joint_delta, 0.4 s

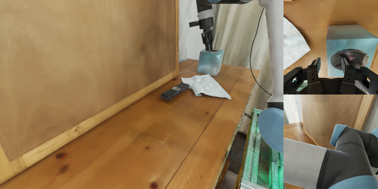R joints -230 -61 67 -85 -102 -48, 477 -445 155, -28 1 -96, -2 -100 0, 45. Camera 232 609 360, 50 -75 -44, -83 -55 0

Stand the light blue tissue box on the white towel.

R496484551462498487501
